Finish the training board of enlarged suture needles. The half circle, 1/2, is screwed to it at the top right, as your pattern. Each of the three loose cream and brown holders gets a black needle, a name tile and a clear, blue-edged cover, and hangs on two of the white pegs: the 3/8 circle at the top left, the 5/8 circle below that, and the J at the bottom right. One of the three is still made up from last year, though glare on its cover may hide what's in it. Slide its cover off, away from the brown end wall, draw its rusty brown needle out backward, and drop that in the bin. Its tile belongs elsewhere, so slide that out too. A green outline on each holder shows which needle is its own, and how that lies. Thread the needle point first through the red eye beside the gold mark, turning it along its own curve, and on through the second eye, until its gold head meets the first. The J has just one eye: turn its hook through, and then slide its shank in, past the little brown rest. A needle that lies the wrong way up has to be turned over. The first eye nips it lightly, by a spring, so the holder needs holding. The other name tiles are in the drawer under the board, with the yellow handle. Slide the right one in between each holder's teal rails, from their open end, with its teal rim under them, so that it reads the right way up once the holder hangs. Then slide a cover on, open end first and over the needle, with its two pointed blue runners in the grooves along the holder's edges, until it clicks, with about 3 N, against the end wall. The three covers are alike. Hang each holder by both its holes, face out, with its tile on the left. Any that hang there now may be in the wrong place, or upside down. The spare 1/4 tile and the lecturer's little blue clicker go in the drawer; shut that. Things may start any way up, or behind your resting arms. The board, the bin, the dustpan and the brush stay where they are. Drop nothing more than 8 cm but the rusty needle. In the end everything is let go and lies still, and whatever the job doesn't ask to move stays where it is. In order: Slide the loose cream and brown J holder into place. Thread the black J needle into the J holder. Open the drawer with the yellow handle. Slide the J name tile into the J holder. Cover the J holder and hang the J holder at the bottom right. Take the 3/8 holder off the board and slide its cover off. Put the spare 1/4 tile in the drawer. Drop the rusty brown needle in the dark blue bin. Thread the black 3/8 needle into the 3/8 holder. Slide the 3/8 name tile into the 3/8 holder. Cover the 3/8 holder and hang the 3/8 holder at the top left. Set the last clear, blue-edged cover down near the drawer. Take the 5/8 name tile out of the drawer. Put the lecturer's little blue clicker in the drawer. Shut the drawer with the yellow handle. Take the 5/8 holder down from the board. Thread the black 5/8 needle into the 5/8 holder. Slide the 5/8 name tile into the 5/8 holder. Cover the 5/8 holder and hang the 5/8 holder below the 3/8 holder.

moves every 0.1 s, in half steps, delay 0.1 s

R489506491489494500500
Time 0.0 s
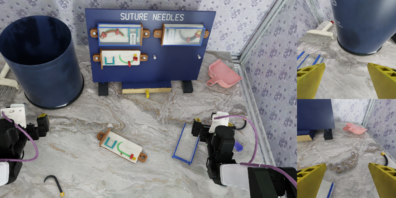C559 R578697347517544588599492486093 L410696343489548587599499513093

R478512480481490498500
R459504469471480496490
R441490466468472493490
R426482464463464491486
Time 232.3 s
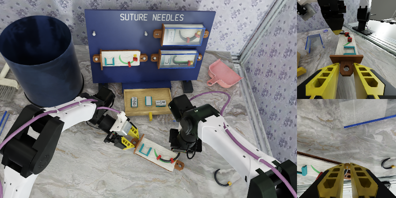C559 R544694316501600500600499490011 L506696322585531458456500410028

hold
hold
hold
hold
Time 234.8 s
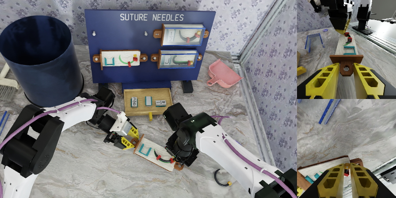C559 R541694310501600500573500431011 L506697322585532459456500410028

R496500494
R498500495
R498500495
R498500495
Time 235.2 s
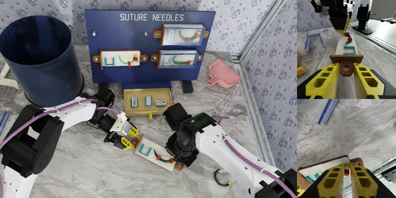C559 R541694310501600500572500430011 L506697322585532459456500410028

R498498495
R498500495
R500500496
R500500496
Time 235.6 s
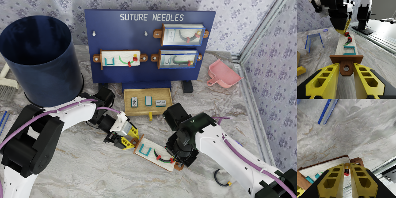C559 R541694309501600500571500430011 L506697322585532459456500410028

R500498496
R500500496
R499500497498498499514
R499500497498498499512
R499498497498498499510
R511500505 L501494498
R516500509502502494500 L503490499496500494490
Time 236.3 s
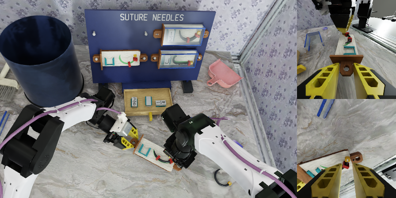C559 R539694308498600498572500431022 L506698322584535459457500410028

R513500510502502494500 L503490497496500494490
R510502507495504502500 L503490497496500494490
R508502506486508512500 L503490497496500494490
R508504508481508518500 L502490496496500494490
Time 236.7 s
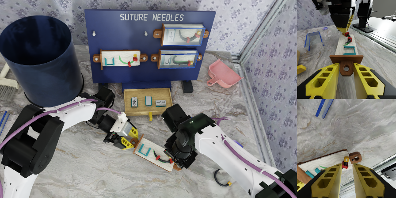C559 R539694308498600497572500430022 L506698322584535459457500410028

R501506507477506523500 L502492496496500494490
R498510504479500519500 L501496498
R497512501482498516500
R496510500487496510500
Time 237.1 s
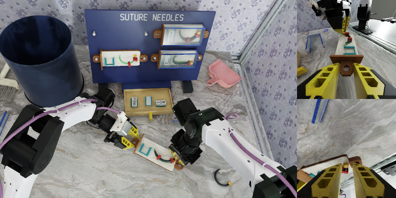C559 R542694309488599490569501427022 L506697322585532459456501410028

R494508499491496507500
R493508501494498504500 L499504497
R496508500494500504500 L499504497
R497508501495500502478 L499504497
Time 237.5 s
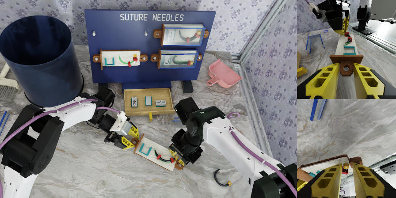C559 R541694309486598488570501428022 L506696322586531459456501410028

R499508502495500502478 L497504497
R499506502496500500490
R501504503498500499491
R500502504501500498491
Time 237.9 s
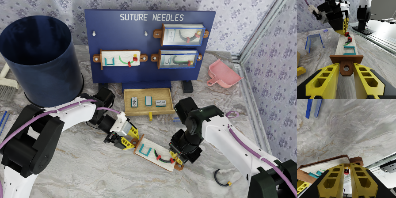C559 R541695309484598485570500428011 L506697322585531459456500410028

R502502505
R500502504
R500502504
R502500505
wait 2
R497500501502506501491
R492500499504512502491
R489500495504522502491
R486498492504532502491
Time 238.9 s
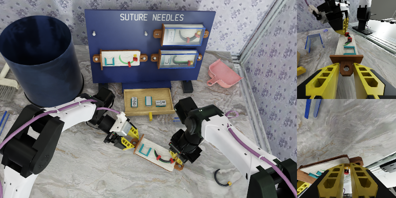C559 R541695309484598484569499427011 L506697322585532459456500410028

R484498491504538502491
R482498490504540502491
R482498490504538502491
R483498489504536502491
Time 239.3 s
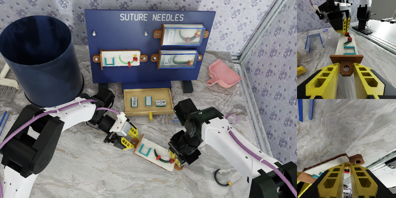C559 R540695308484598486559498420011 L506697321585532459456500410028

R484496491504532502491
R485496494501528503491 L501496503
R485498494500524504491 L501496503
R485498494500524504491 L501496503
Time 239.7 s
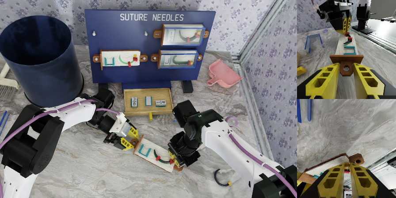C559 R539695307484598488556499417011 L506697321585532459456502410028

R487498495500524504491 L502496501
R487498495500524504491 L501496503
R487498495500522504491
R487498495500522504491 L501496503
R486498496500520504491 L503496503
R488498497498518504491 L503496503
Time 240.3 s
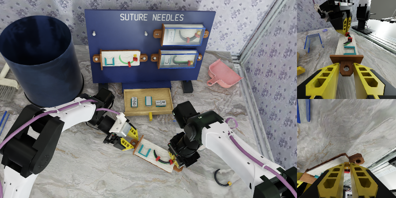C559 R539695307484598489554500416011 L506697321585532458456500410028

R490498498498516504490 L502496505
R495498502498512504490 L502496505
R500498504498508504490 L504496506
R500498504498508504514 L504496506
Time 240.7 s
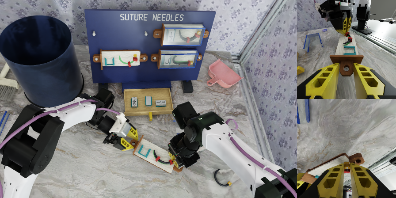C559 R539695307484598490552500415011 L506697321585532458456499410028

R498498504498508504514 L504496506
R497498503498504504512 L504496506
L501500503508502497490
R503498499 L500504500510504498490
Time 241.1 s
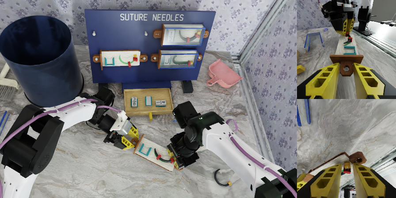C559 R538695308482598491547500412024 L506697322585532459458495410028

R505500498 L500502500510504498490
R514482497496494498500 L500502500510504498490
R521462496494496498500 L498504499507502499490
R519436495494496498500 L498504499
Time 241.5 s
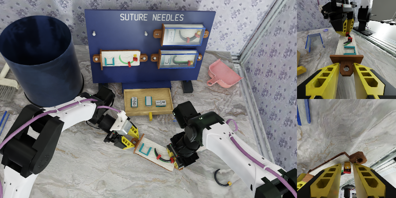C559 R539694308481598491547500412024 L506696322585532459457499410028

R514418493496494498500 L498504499
R510426487496494498500 L498504499
R511440485496494498500 L498504499
R512464481494496498500 L498504499
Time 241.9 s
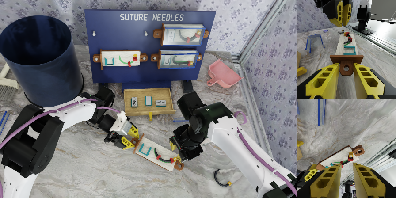C559 R539684310480598493547503412024 L506696322585532459456500410028

R511480483494496498500 L498504499
R511486485494496498500 L498504499
R509486489 L498504499
R508486491 L499504497
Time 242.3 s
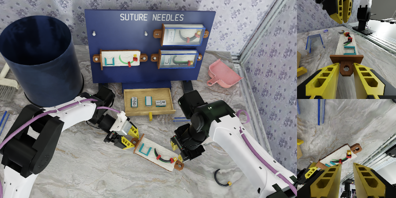C559 R539683309481598491548501412024 L506696322585532459456500410028

R508486491 L499504497
R506488492 L498504499
R505492493 L498504499
R502494496 L498504499
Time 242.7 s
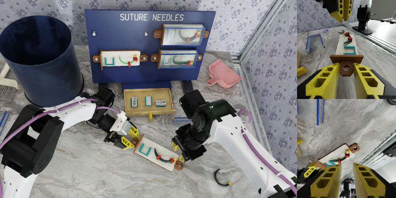C559 R540681308482598489549500413024 L506696322585532459456500410028

hold
hold
hold
hold
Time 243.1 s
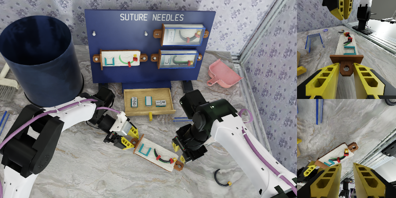C559 R540681308482598489549499413024 L506697322585532459456500410028

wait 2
R499516506502498501500
R501532509504494500500
R502552510504488500500
R502570510503484499500
R502568510503486499500
R499564513503488499500
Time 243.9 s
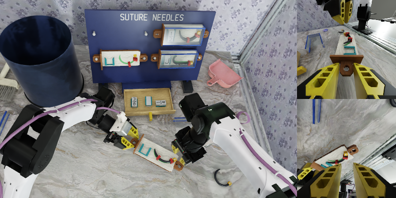C559 R541686307482598489554500416024 L506697322585532459456500410028

R499558508501492498500
R498556506499494497500
R498546504
R500538504
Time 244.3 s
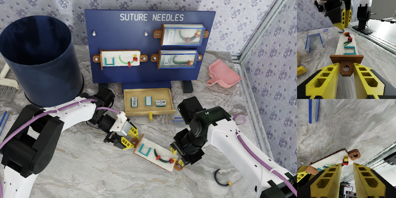C559 R540690308482598489557501418024 L506697322585532459456500410028

R500532504
R501532503
R500532500497498497476
R502532501497500497476
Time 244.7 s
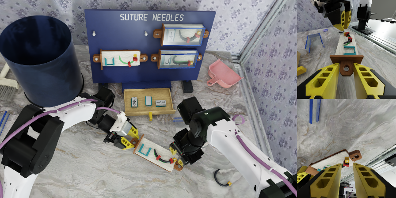C559 R540691308482598490557502418016 L506697322585532459456500410028

R502526501497500497492
R501514503
R501506503
hold
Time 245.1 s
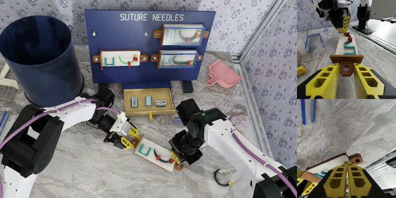C559 R540694308482598488557500418000 L506697322585533459456500410028

hold
hold
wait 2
R503500499499500497522
R503500499499500497522
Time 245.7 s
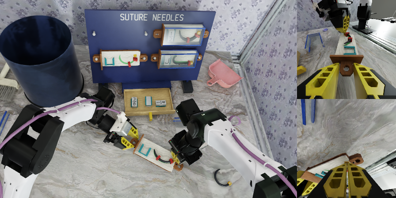C559 R540694308482598488557501418003 L506697322585533459456500410028

R503500499499500497516
hold
hold
hold
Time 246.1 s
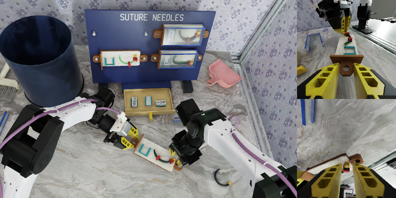C559 R540694308483598488557500418022 L506697322585533459456500410028

R499498497
R497498497
R497498497
R497498497
R497498497
R497498497
R497498497500500500478
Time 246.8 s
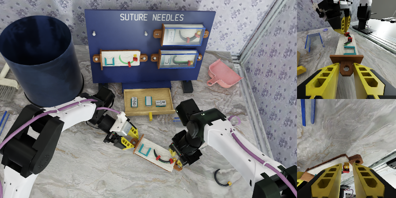C559 R541695308483598488557500418022 L506697322585533459456500410028

R497498497500500500478
R499498497500502500491
R499498497500502500491
R499498497499500502491
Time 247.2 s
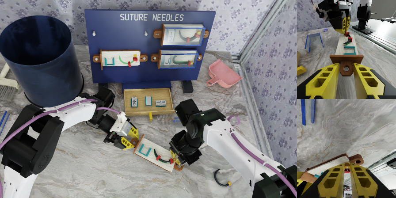C559 R540695308483598489557500418011 L506697322585533459456500410028

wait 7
R497496497500504500491
R493496495500510500491
R489496491500516500491
R485496489502518501491
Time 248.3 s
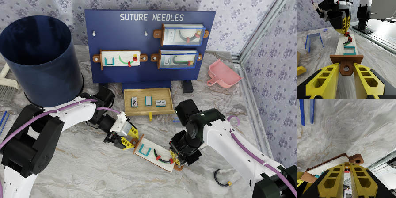C559 R540694308483598489554499416011 L506697322585532459456500410028

R485498489502518501491
R483500489499518502491
R484500491498512504491
R484500491498510506491
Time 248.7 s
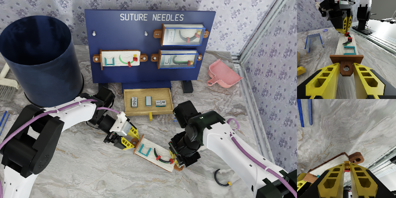C559 R540694307484598491549500413011 L506697321585532459456500410028

R484500491498506506491
R485500494498506506491
R485500494498506506491
R485500494498506506491
R485500494498506506491
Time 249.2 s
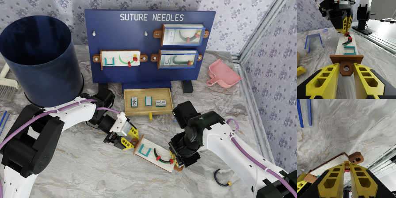C559 R539694307485598491548500412011 L506697321585532458456500410028

R485500494498506506491
R493502497498502506491
R499502502498500506491
R499502502498500506515
R497502501498500506515
R497502501498500506512
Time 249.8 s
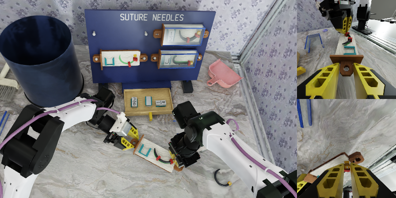C559 R539694307484598491548500412024 L506697321585532458456499410028

hold
R503502503
R503502503
R512484503497498501500
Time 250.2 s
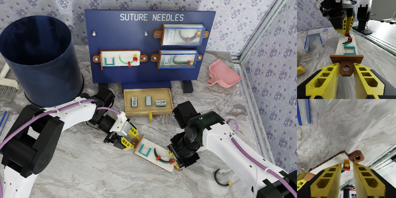C559 R539694307483598490548500412024 L506697321585532458457499410028

R522468500496500500500
R521440502
R511416505
R501420507504496502500
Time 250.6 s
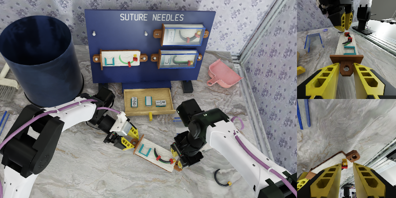C559 R541690307483598488546497412024 L506697321585532458457499410028

R500434504506496502500
R503458499
R502472501
R501478503
